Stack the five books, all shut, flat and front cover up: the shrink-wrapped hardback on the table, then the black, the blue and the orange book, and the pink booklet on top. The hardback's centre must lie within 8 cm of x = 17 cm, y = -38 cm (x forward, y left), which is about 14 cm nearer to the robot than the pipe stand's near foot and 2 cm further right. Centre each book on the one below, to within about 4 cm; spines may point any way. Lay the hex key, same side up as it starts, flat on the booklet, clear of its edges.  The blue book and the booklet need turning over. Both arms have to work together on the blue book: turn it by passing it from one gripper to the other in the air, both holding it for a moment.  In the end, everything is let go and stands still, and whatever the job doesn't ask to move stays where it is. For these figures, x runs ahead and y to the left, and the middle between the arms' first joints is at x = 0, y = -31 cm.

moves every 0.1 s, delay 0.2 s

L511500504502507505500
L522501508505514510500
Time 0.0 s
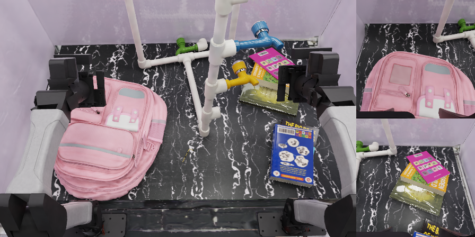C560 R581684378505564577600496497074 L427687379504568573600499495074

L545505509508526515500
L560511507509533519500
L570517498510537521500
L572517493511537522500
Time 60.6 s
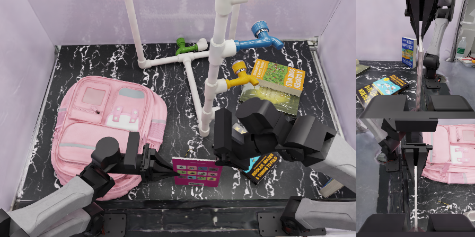C560 R520676319426567511514499599003 L497698323600503492492497400003

R498501502 L502491500503500497497
R498501502 L502491500503500497497
R498501502 L502491501503500497497
R498501503 L501491501503500497497
R498501502 L501491501503500497497
R498501502 L501492501503500498497
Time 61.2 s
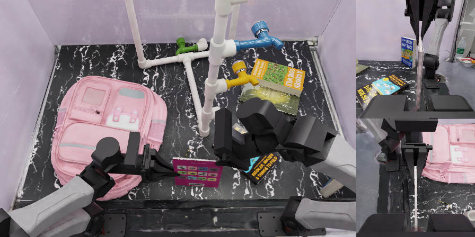C560 R521676319427567511514499599003 L497698322600503492492496400003

R498502502 L501493501503500498497
R498502503 L501493501503500498497
R497502503 L501494501503500498497
R497502502 L500494501503500498497
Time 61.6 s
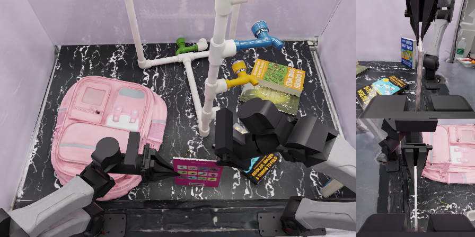C560 R521676319426567512514498599003 L497698322600502492492497400003

R497503502 L500495501
R497503502 L500495501
R497503503 L500496501
R497504503 L500497501
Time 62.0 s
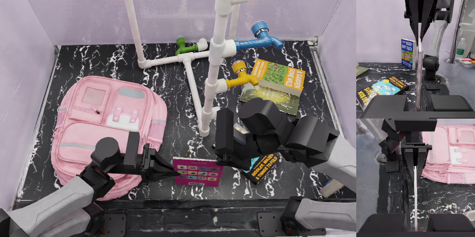C560 R521675319426566512514498599003 L497697322600501492492498400003

R497504503 L500498501
R497504502
R497504502
R497504502
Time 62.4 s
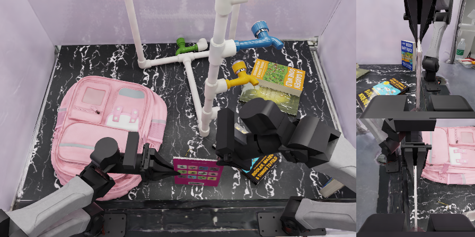C560 R521675319426566512514498599003 L498696322600500491491500400003

R497504502
R497504502 L500502501
R497504502 L500502501
R497504502 L500502501
R497504502 L500503501
R499505500499499498528 L500503501
R500506499498499497528 L500503501
R510500496498498496533 L499505500
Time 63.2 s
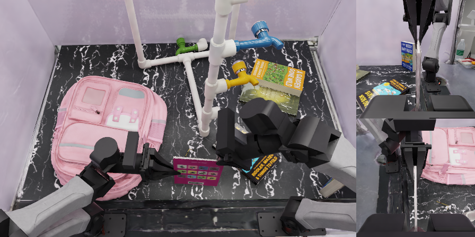C560 R521675319426566513515497599007 L498695322600499491491501400003

R522490490497496497511 L497522497492499506498
R528478487497497500515 L496533496488500509498
R529469484496497502509 L496534496488500510498
R537471491492509509506 L496531497489499509498
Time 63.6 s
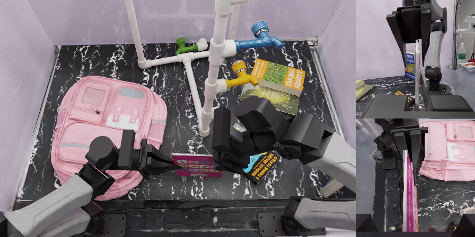C560 R523675322429569514517497599044 L499688323599493491491511401003

R545476500489522515500 L497524498492499508498
R553484502487532518500 L498515502502498505498
R550490495486534520500 L500507507512497503498
R541494492487534521500 L502497510525496501498
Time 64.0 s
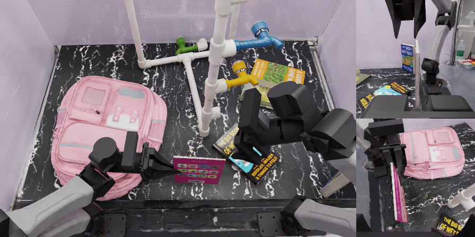C560 R537666328426559533541501591050 L498695323600500491491503400003

R535496493489535522500 L503489511534496500498
R529498508490536522500 L503481511540495499498
R526498525492538523500 L502476513542495499498
R524500547492538524500 L501471514543495499498
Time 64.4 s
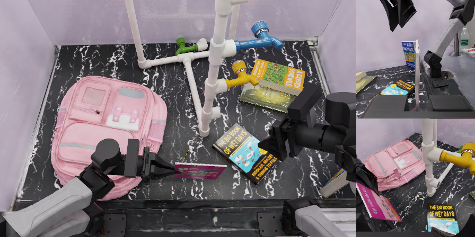C560 R554666331439548563577517561050 L498695323600503493492527404003

R526503563491539524500 L500469514543495499498
R528506576492540525500 L499468511543495499498
R531508584493541525500 L498468509543495500498
R530513586496541526500 L497467507543495500498
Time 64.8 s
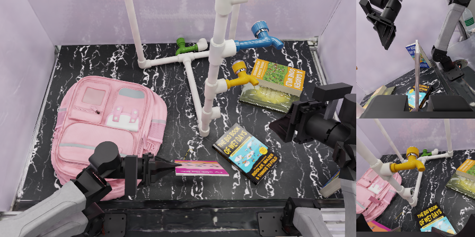C560 R563669348461546580590538522050 L499689324600505496494562422003

R530514586498542527500 L496465507543495500498
R527517585502542528500 L494464505543495501498
R524517584505541529500 L493463503543495501498
R521522580508541531500 L492462500542495501498
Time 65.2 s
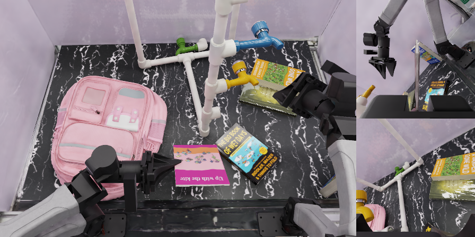C560 R573681375487549586579558479050 L498682324600506500494587451003

R518524576510541533500 L491462498542496500498
R518525566514541534500 L492466497533497499498
R519525559517541534500 L492468497525497498498
R520523547521540534500 L495474498516498498498
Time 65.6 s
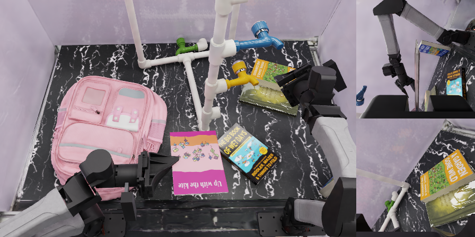C560 R578696397510548587546575453050 L496674321600506503494599486003

R521521539523539534500 L496478499511498497498
R518523526523536532500 L497483501507498498498
R516525517523533530500 L497485500505499498498
R509525512515520519500 L498485500504499497498
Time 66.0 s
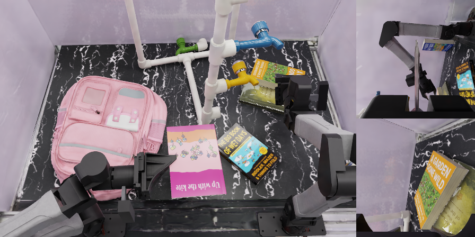C560 R583713409532543584503588453050 L495671320600506505494600497003

R504525512508508510500 L498483500504499497498
R502516510504502504505 L498484500504499497498
R500512508502500502505 L498487500503500497498
R498505505 L499495499
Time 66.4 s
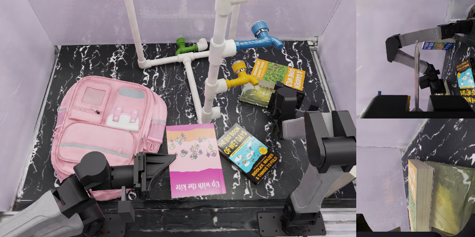C560 R585725411540542581485591461051 L495669320600505506495600499003

R497501504
R497499503
R497499503
R497501502
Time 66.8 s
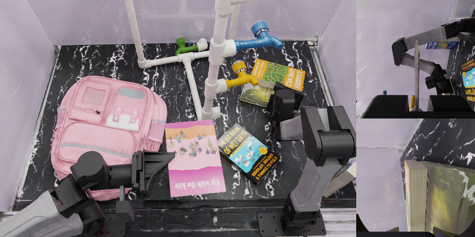C560 R585726412541541582485591462055 L495667320600503506497600501003

R496502502499498502500
R496502502
R496502502
R497502502
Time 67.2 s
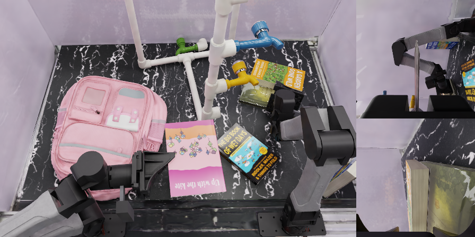C560 R585726412541540582484591463055 L495667320600503506497600501003

R497502501
R498502500 L501502500
R499502499 L501503500
R500502499 L501503500
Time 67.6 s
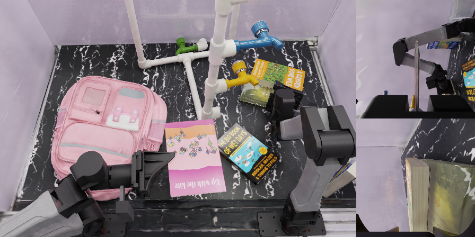C560 R584726413539541582484591462055 L495667320600503506497600501003

L500502500
hold
hold
hold
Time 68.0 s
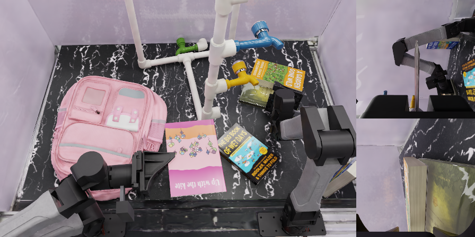C560 R584727413539542582484591461055 L495667320600503505497600501003

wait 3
R503501504
R505503507501501500500
R506504511
R506504512
R506501513
R506498513
R506499513
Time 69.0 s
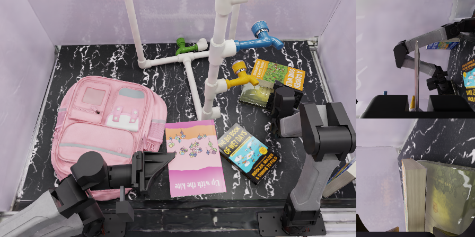C560 R586728416540542581483591461055 L495667320600503505497600501003

R506501513
R504502508
R502503504
R501503500
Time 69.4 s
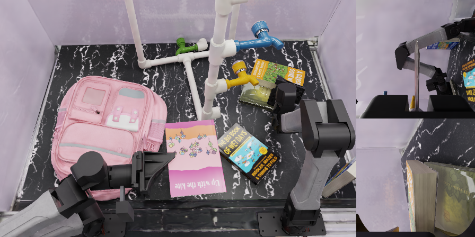C560 R588728420540541582482591463055 L495667320600503505497600501003

R501504500498500499500
R501500501498500499495
R502497501498500499495
R502492502499500499493
R502486504
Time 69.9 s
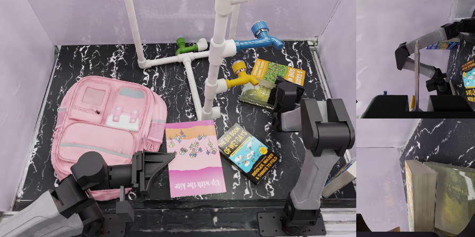C560 R588729420539543581482590461047 L495668320600503505497600501003

R502483504502500499475
R502479504503500499481
R502478504504500499467
R502478503505500499472
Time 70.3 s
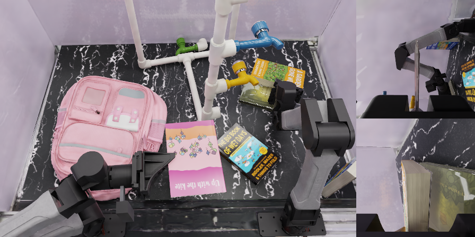C560 R588730420539546580482589458030 L495668320600503505497600501003

R502479503505500499473
R501480503505500499473
R502477504507500499490
R503474505508500498490
R501463503514501496490
R498452502520501493490
R496452500521501493490
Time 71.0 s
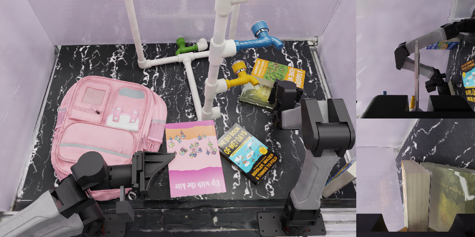C560 R588729420539546580482589458029 L495668320600503505497600501003

R496453499520501493490
R494455500519500494490
R494456501518500495490
R496457503517500497490
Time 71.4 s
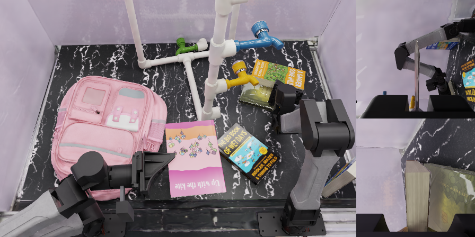C560 R588728419541539582487592463027 L495668320600503505497600501003

R497458504516501498490
R498459505516501498490
R498460504515501498490
R498460504515501499490
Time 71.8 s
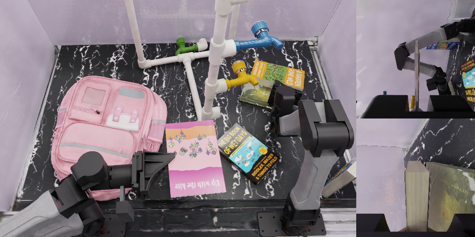C560 R587727418542537583489593465026 L495668320600503505497600501003

R498461504515501499490
R499462505514501499490
R500463506514501500490
R501465506513501500490
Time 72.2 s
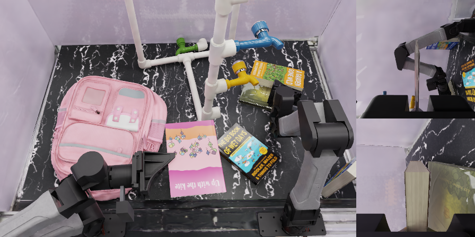C560 R586726418542535584490594466026 L495668320600503505497600501003

R501471505511501501490
R501481504508500501490
R500491502504500501490
hold
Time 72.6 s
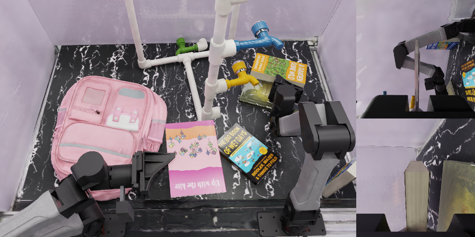C560 R587718419543526586490597476026 L495668320600503505497600501003

R500502500
R500503500
R500503500
R500503500
R500503500
R500503500
R500503500
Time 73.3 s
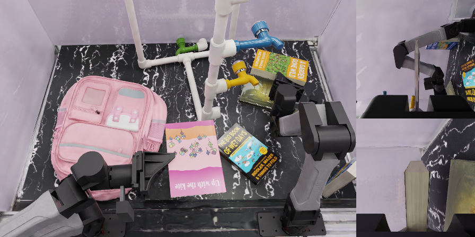C560 R587717420543525587490597477026 L495668320600503505497600501003

R500503500
R500503500
R494505493491491499490
R488506486484482497490
R485491470481474497490
R487477458481470497490
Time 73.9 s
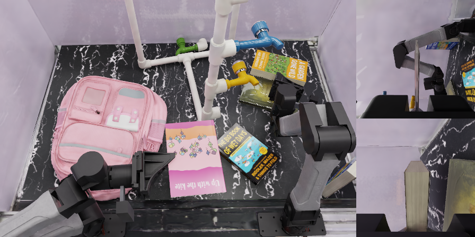C560 R585717418538529588491596472026 L495668320600503505497600501003

R487470447484470498490
R484473443485471499490
R477486437485471500490
R472499434484472501490
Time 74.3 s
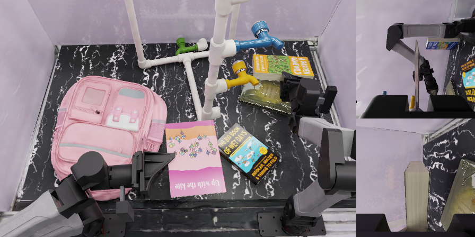C560 R587699406519534592501594465026 L495668320600503505497600501003

R469507431483472502490
R467509430484473503490
R465509429486473504490
R462509429488472504490
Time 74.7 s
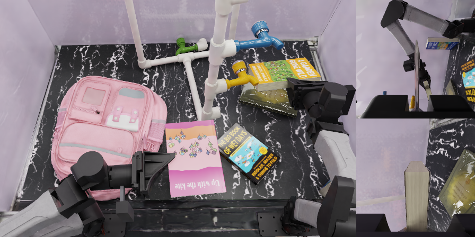C560 R582690388499539592509592461026 L495668320600503505497600501003

R458512429489471505490
R456514430489470505490
R453516430490468506490
R452516429491467507490
